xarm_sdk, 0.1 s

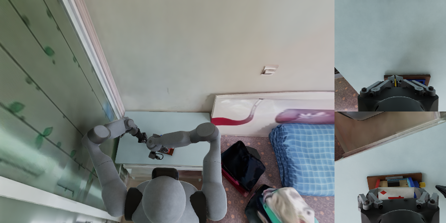R 433 60 84, 27 -9 -96, 31 95 0, 81. L 494 163 42, -14 -52 -84, 97 -26 0, 4. Camera -103 -24 1396, 56 3 -83, 3 -100 -2
right.set_servo_cartesian([433.5, 59.5, 84.5, 179.9, 16.5, 161.7])
right.set_gripper_position(769)
left.set_servo_cartesian([493.9, 163.0, 42.1, -179.7, 32.7, 75.0])
left.set_gripper_position(34)

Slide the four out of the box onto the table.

right.set_servo_cartesian([431.0, 59.2, 84.5, 179.9, 16.1, 162.2])
right.set_gripper_position(646)
left.set_servo_cartesian([494.0, 163.4, 42.0, -179.7, 32.5, 75.0])
left.set_gripper_position(27)
